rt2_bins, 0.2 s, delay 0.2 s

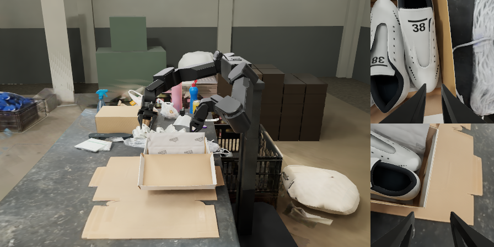R 514 167 179, 12 66 -74, 97 7 23, 48. L 274 240 168, 36 -14 -92, -22 -97 6, 20. Camera 484 1844 811, -10 -93 -34, -99 11 0

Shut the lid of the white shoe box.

0 128 107 131 122 140 111 104 114 146 130 123 115 122 225
